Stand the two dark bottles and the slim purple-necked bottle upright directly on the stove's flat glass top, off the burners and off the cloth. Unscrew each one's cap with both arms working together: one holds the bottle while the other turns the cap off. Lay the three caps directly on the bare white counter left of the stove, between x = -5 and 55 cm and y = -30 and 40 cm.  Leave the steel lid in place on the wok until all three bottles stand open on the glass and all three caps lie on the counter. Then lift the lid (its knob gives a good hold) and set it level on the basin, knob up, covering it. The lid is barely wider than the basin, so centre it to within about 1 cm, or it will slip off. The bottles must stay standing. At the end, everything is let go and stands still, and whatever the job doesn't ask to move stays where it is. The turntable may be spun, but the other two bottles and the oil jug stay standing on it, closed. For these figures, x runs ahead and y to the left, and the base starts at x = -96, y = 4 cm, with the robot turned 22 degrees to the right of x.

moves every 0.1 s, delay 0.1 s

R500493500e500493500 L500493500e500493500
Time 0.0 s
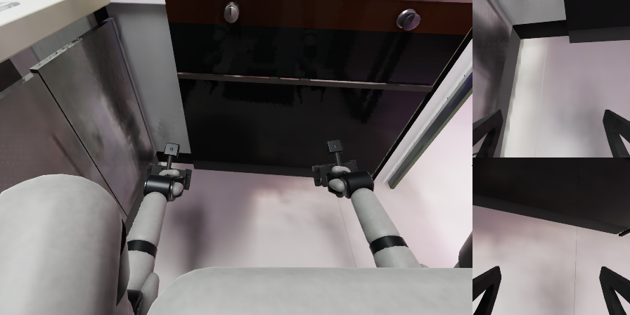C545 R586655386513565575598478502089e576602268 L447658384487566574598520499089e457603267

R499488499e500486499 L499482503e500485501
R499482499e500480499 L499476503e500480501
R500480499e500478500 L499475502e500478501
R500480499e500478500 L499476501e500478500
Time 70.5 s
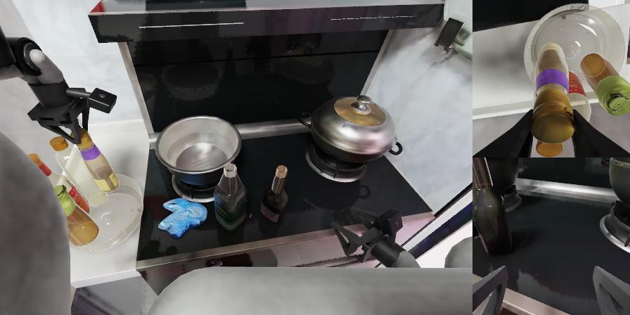C545 R574636334446517583584500555077e624564249 L414590353499600499503500400033e420514266

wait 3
L505500497500502500490
L509500495500504500490
L522500488500509500490
L532500482500513500490
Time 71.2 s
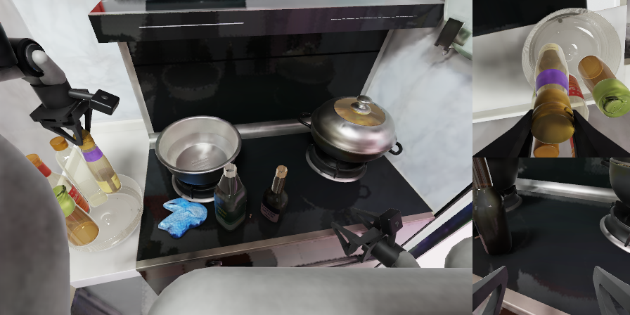C545 R574636334446517583584500555077e624564249 L416590352500600499501499400033e420513265

L541499478501516500490
L543500477501517500490
L543500477502519501490
L544502478502520501490
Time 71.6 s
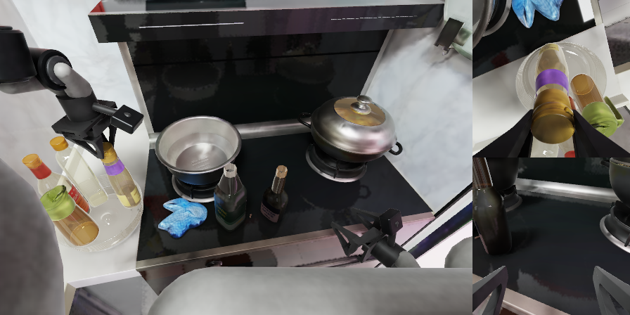C545 R574636334446517583584500555077e624564249 L435591342501600497477498403033e420509258

L545504477501519501490
L545504478501519500490
L546504478501519500490
L546505478502519500490
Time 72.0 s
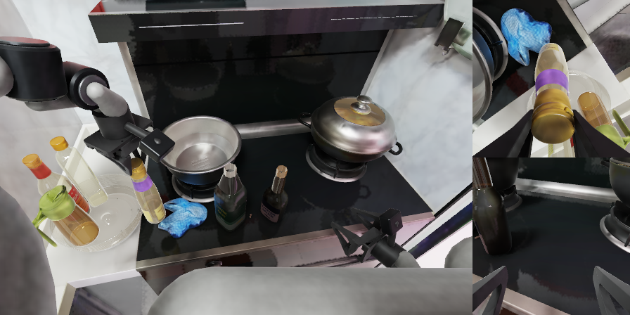C545 R574636334446517583584500555077e624564249 L453592332500600497452498412033e420508255

L548506478501519500490
L549506478501520500490
L551506479501520500490
L551506479501520500490
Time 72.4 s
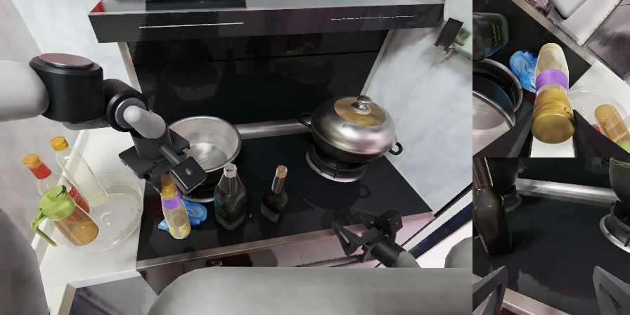C545 R574636334446517583584500555077e624564249 L472594323499600498432498427033e421509257

L553507484500520500490
L555506489500521500490
L557507496500521500490
L558508500500521499490
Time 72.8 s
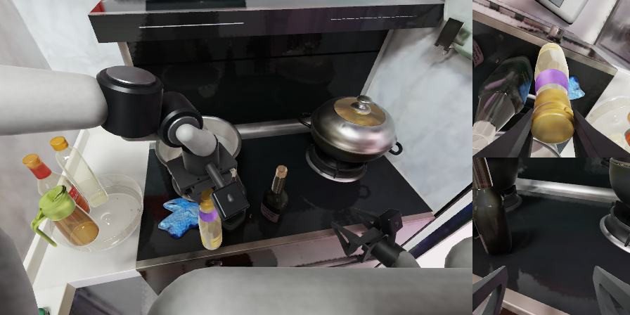C545 R574636334446517583584500555077e624564249 L489596318499600499416499445033e422511267

L558508506500520499490e529514553
L555509510500519500490e535514551
L557507510501520500490
L559505508500521499490
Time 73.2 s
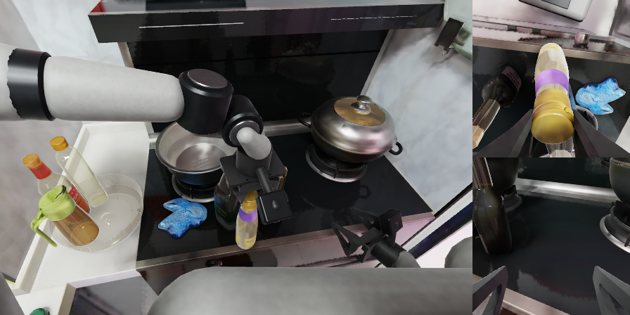C545 R574636334446517583584500555077e624564249 L513599321499600499404499472033e434518288

L559507508500521499490
L558509508500520499490
L557508511500521499490
L556508515500521499490
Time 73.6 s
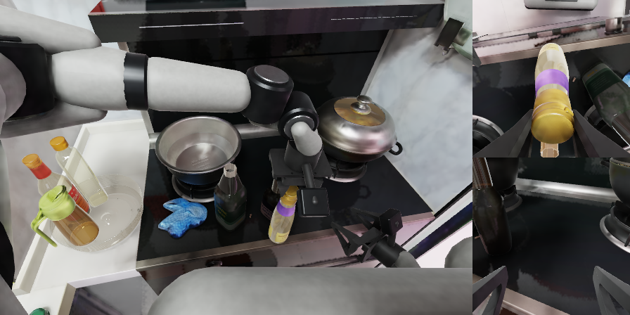C545 R574636334446517583584500555077e624564249 L532601325499600500400499496033e448525302

L551508525500521499490
L547508530499521499490
R497500505 L540507538500520500490e562510511
R494501510 L536507540500519500490e568506505
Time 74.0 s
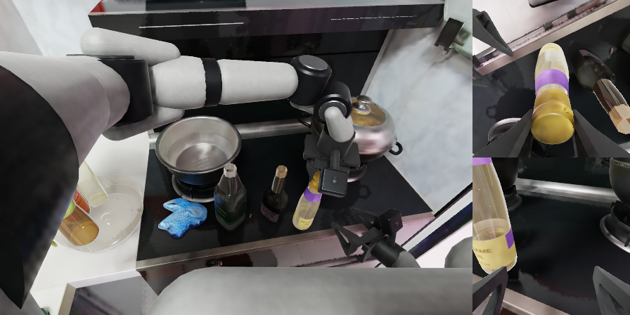C545 R574636334446517583584500555077e624565248 L551604339499600499404499528033e471534311

R487504522e490524489 L530512532500516499490
R480504532e484534488 L529516522499513498490
R475506535 L519522503497508499490
R472507535 L511520493497503499490
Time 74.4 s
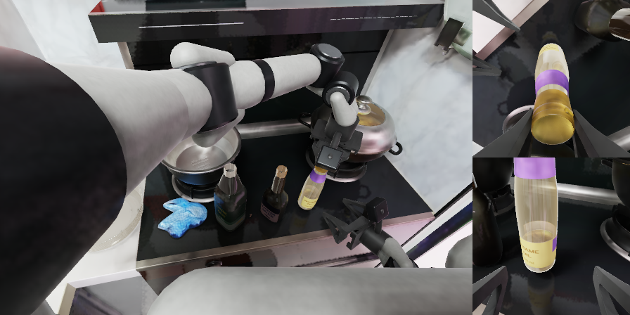C545 R571637342447517583584499554077e621572246 L558607354498600502411497545033e492537313

R480504532 L508514493
R484498527 L504512497
R488500518 L504506496
R490502512 L503505495
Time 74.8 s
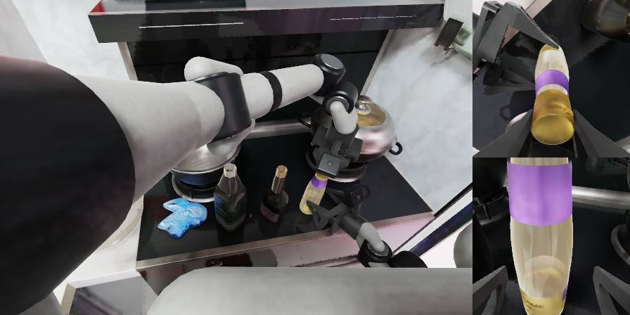C545 R562640353447517583584500554077e613584247 L560612353499600501412498547033e496540312

R493500507500499500460 L502505495
R496500503500499500460 L502505496
R497500501500499500460 L502505496
R500500502500500500460 L502505495
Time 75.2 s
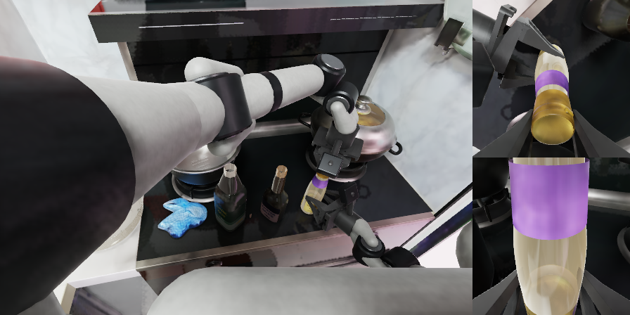C545 R560640355446516583584500555048e612586248 L561612353499600501412499547033e496540312

R500500501500500500460 L502504496
R500500501500500500460 L501504496
L502504496
L501504496
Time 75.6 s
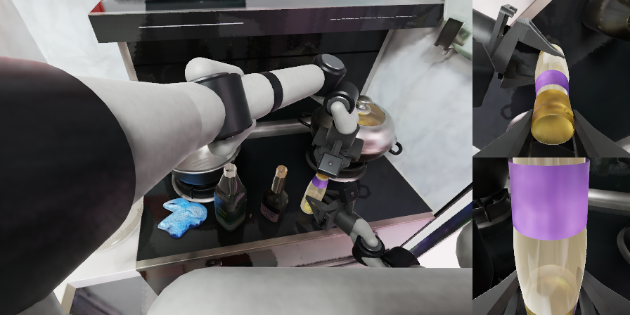C545 R560640356446516583584500555047e612586248 L561612354499600501412498547033e496540312

L501504496
L501504495
L501504496
L501504496
L501504496
L501504496
L501504495
L501504496
L500504496
L501504496
L500504496
L501504496499496500490
L500504496499492500490
L500504496499486500490
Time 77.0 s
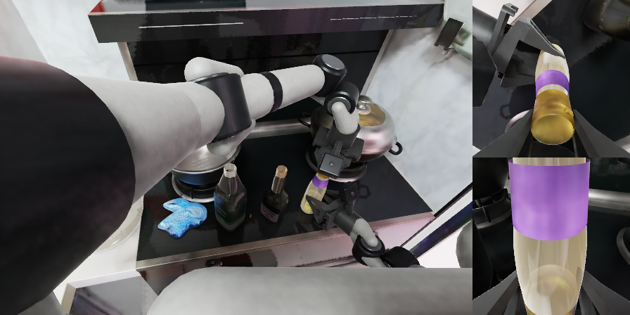C545 R560640356446516583584500554047e611586248 L561612354499600501411498546033e496540312

L499505496498482500490
L498504496498480500490
L497504496499480500490
L497504496499480500490
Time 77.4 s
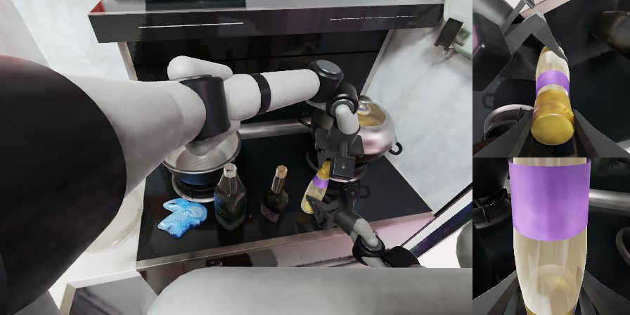C545 R560640356446516583584500554047e611586248 L561612354499600501402499519033e489540313

L497504496498480501490
L498504496498481501490e493495500
L498504496499481501490e494493499
L498503495499481501490
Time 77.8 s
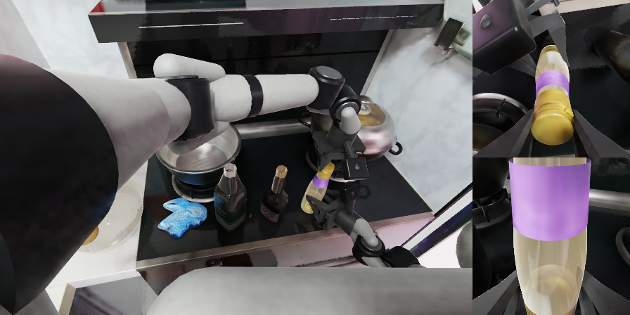C545 R560640356446516583584500554047e611586248 L561612354499600500400499494033e485540313

L499503495499481500490
L499503495499481500490
L498503495499481501490
L499503495498481501490
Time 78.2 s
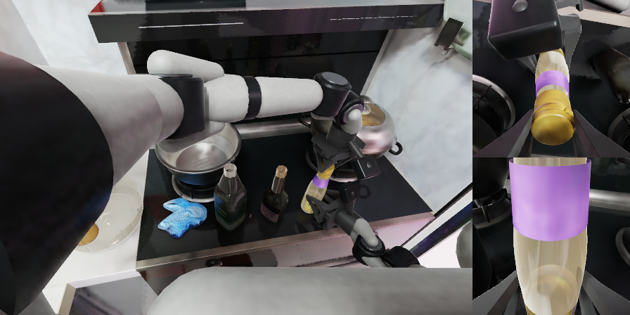C545 R560640356446516583584500554047e611586248 L561612354499600500407500462033e483539313

L498503495498481501490
L499502495499480501490e504494499
L499502495499480501490e506494499
L499501495499482501490
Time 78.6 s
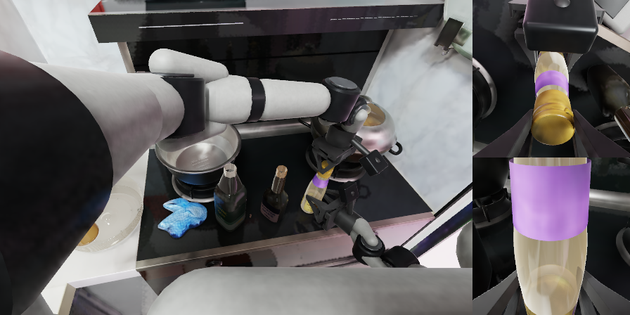C545 R560640356446516583584500555047e611586248 L561612354500600499420499440033e483539313

L499501495499481501490
L500501495498481501490
L500501495498481501490
L501501494498480500490
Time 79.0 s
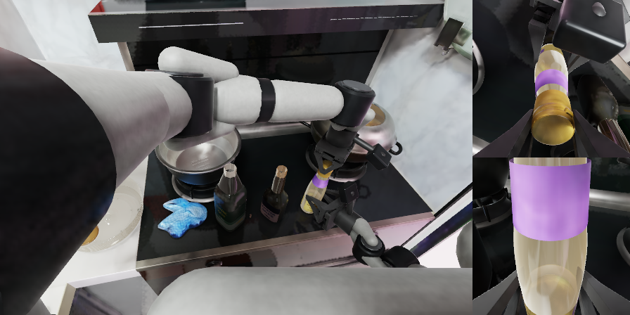C545 R560640356446516583584500555047e611586248 L561612354499600500440499420033e485538312

L501501494498480500490
L501501494498480500490
L502501494498480500490
L502502494497480500490
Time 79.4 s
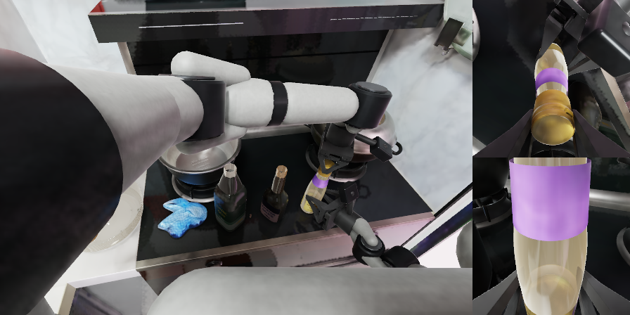C545 R560640356446516583584500555047e611586248 L561611353499600500465500406033e489539312

L502502494497481500490
L502502494498481499490
L502502494498480499490
L502498494497488500490
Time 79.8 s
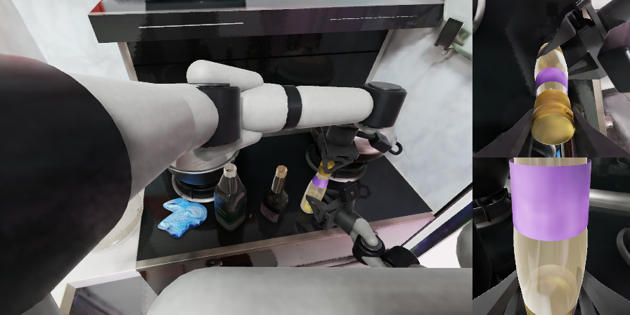C545 R560640356446516583584500555047e611586248 L561611353500600500496500400033e494541312

L502494495497497500490
L501491496
L501490495
L501493495
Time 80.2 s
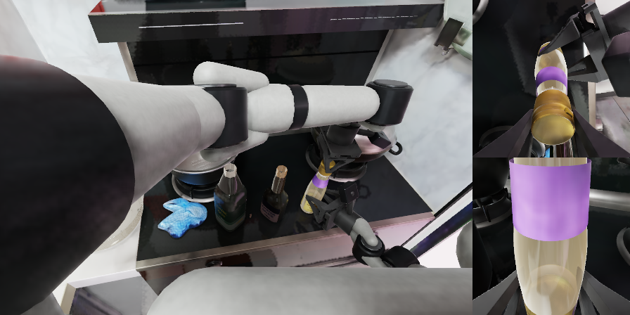C545 R560640356446516583584500555047e611586248 L561610353499600500503500400033e496541311

L502495495e501492500
L502497495e501493500
L501497497
L502498497
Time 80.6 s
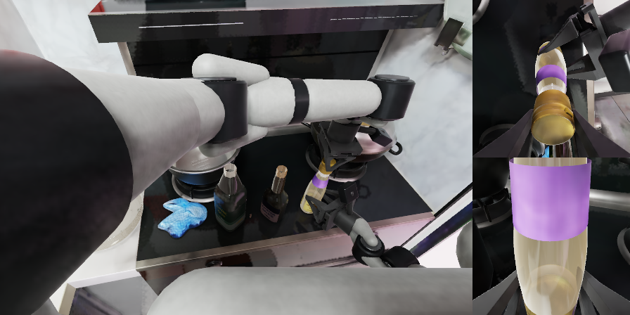C545 R560640356446516582584500555047e611586248 L561608353499600499504500400033e496539311

L502498497
L502498497
L502499497
L501499497
L501499497
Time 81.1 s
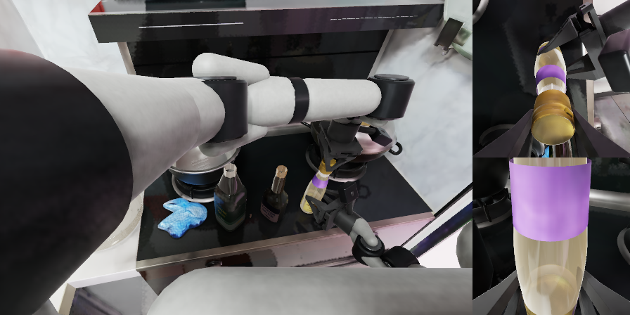C545 R560640356446516582584500555047e611586248 L561608353499600499504499400033e496539311

L501499498
hold
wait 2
L501494499
L501489499
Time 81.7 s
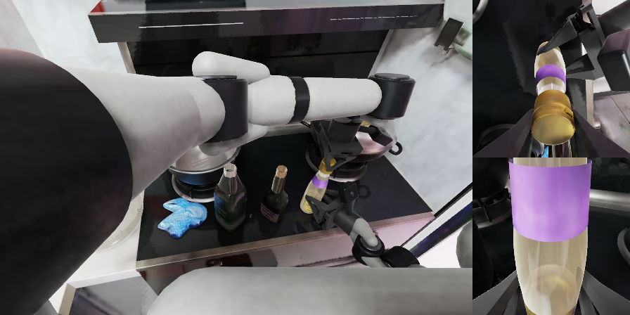C545 R560640356446516582584500555047e611586248 L561608353499600499504499400033e496538311

L500476499
L501464499
L484460495501499500490
L463460499505497501490
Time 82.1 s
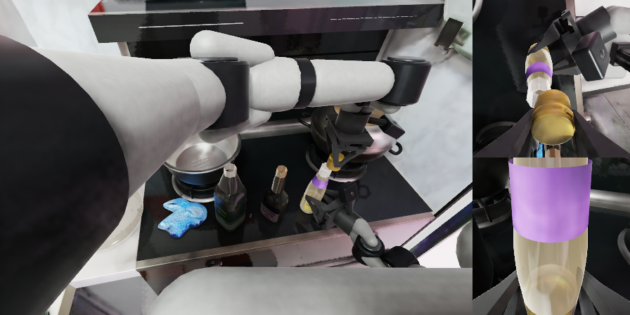C545 R560640356446516582584500555047e611586248 L563598349501600494501494400033e494533311

R500500500499500500530 L439477498504495502490
R500500500499500500530 L429491497505494501490
R500500500500500499527 L427498492504494501490
R501499500500500500507 L428501491504494501490e434493488
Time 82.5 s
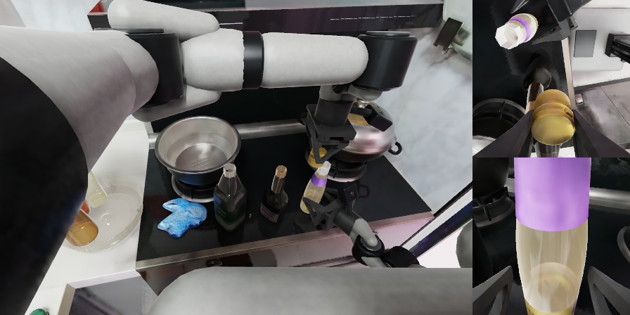C545 R560641356446517582584500555071e611586248 L544590341501600495503495400033e474527311

R501498499 L428499492504494501490
L429497492505494501490
R503498495 L429497491505494501490
R506497491 L428500488504494501490
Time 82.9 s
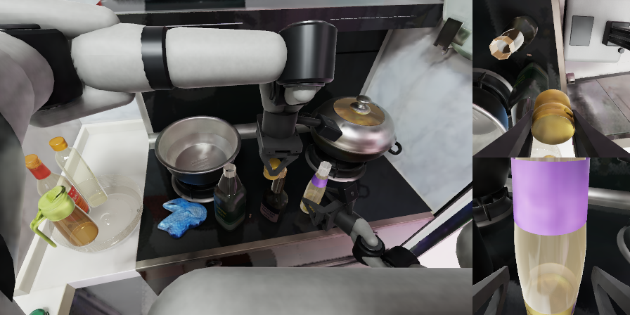C545 R560640355446517582584500555074e612585248 L519590332501600495508495400033e450524303

R514494478 L429500488504494501490
R520493468 L429499488504495501490e451470441
R527490469500504499500 L430501486504495501490e459462432
R531488475499508499500 L429500486505494502490
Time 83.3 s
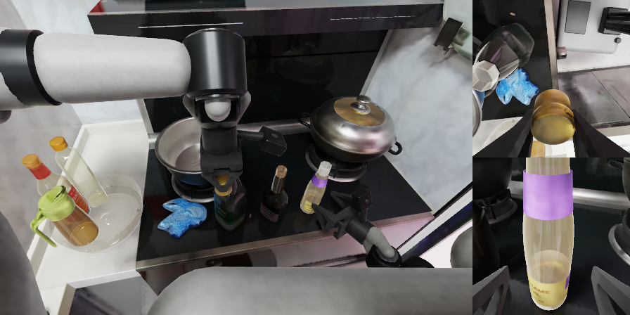C545 R566637348447516583585500553074e617578246 L494592322502600494512493401033e430518284

R533479495500515499500 L432503485506495502490
R535475511500522499500 L433509481505497502490
R532470521500525500500 L435513477504498502490
R530470524500524500500 L436514477505498503490e503484426
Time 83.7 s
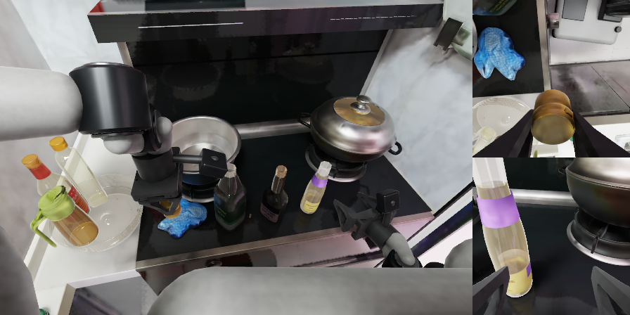C545 R581629348471517594595500530074e623569246 L471596311503600495514495401033e421508256

R525472523497517500500 L438516475504498503490e509489430
R522482516492514503500 L436514480506498503490
R518477523490505501500e491513492 L435513482507498503490
R517464532492499500500e500501508 L436518472504497503490
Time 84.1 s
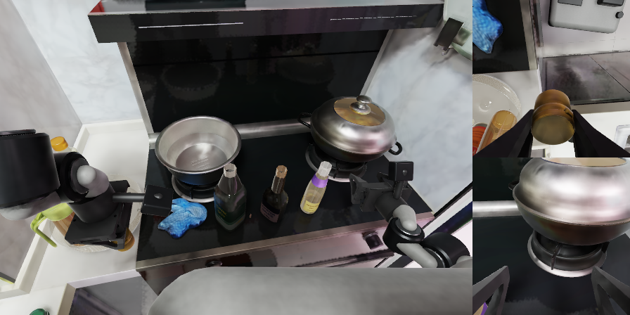C545 R591619358492524597600499508074e620575239 L450604298503600496514496401033e424505231

R513459535493496499500 L436519470503497503490
R511463533492496499500 L437519471503498503490
R512463534491496498500 L436521471502499503490
R513461536491496498500e508479535 L437523471502499503490
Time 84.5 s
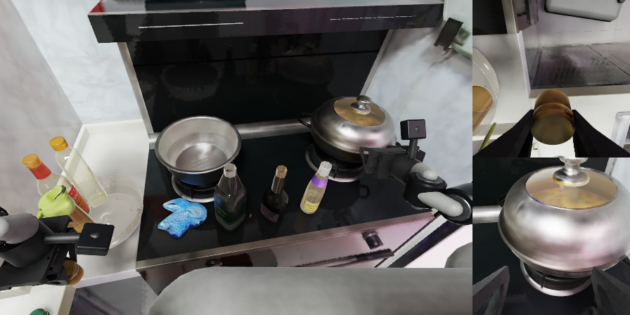C545 R597605371489536593599500511074e622571246 L428612286503600497515497401033e429505217

R512459536492495498500e506476537 L436523473502500503490
R512459536493496499500 L436524474501501503490
R513459534493497499500 L435524479501502503490e486499535
R512458532494497498500 L439525484501503502490
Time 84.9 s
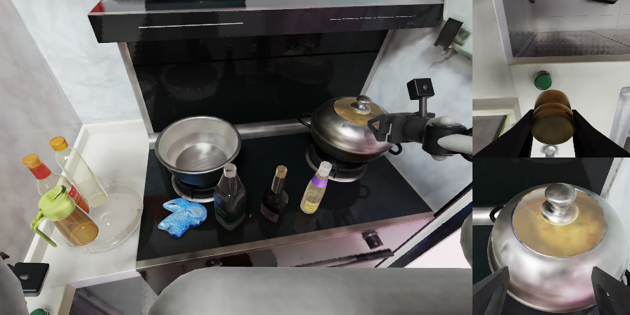C545 R601593384485549586599501517074e624561260 L404621274501600498516498401033e427505221

R509465524497498498496 L439527486
R504475517499498499500 L439527486499503501490
R499490507 L444533490500504501490
Re498506502 L448538493501504501490
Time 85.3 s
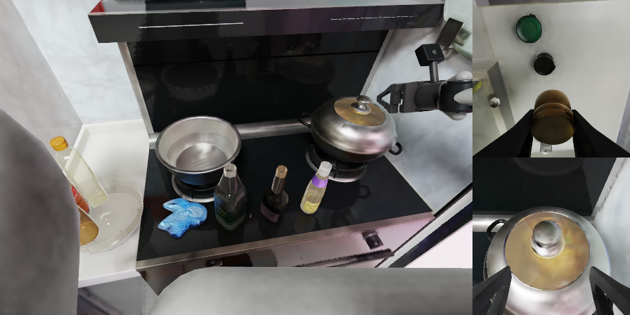C545 R605582392484554583598499519071e624552270 L379631268500600498514498401033e420512241

Re498508500 L470547492
L487551492
R498502500 L501541495
L501529497
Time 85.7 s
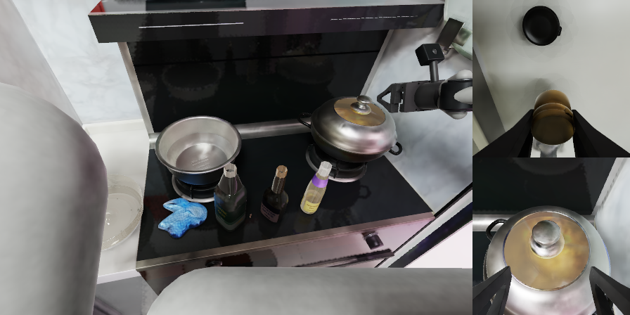C545 R605582392484554583598500519071e623554270 L368649267500600498511498401033e416530258

L498516498
L493509499
L495505497
L497503501
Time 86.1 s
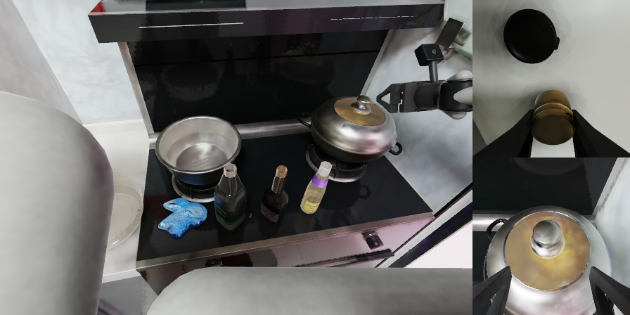C545 R605582393484554583598500519071e623554270 L368655266500600497511497401033e416538262

L498502501501501500523
L499502501501501501523
L499502501501501501521
L497498501
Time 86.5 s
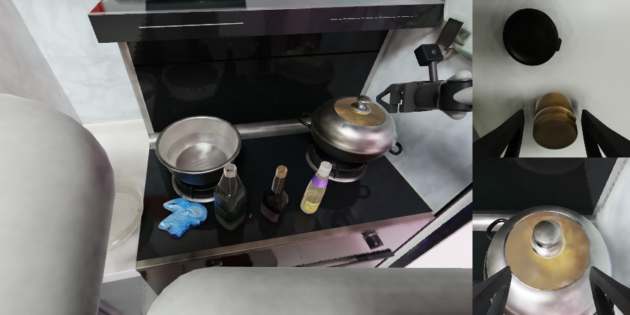C545 R605582393484554582598500520071e623554270 L368656266501600497511497401052e416540262

L496497500
L496497499
L497498499
L498498499
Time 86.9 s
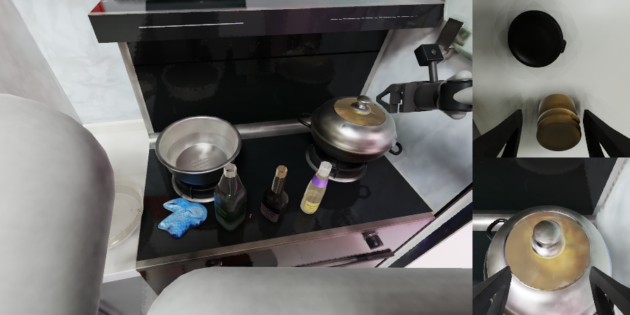C545 R605582393484554582598500520071e623554270 L368657267500600498511498401054e416540262

L499499498
L499499499
hold
R499503504 L500495499500500500510
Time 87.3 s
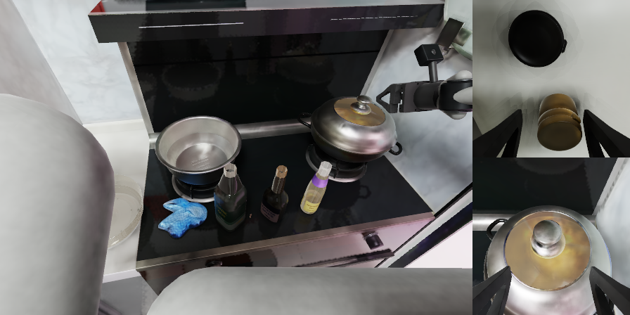C545 R605582392484554582598500520071e623554271 L368657267500600499511499401054e416539262

R498506508 L500490499500500500510
R495514519 L499477500500500500506
R493516528 L496465502
R490517533 L496457503
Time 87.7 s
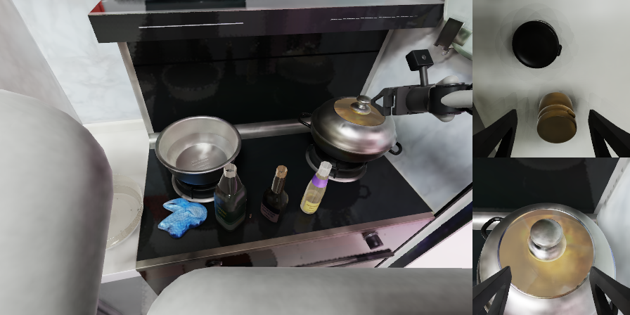C545 R604588397484555582598499519071e620557275 L370652267502600499510499401063e416534260

R489514535 L499456502
R491509529 L506458504
R492504523 L511460506
R495501517 L514462506
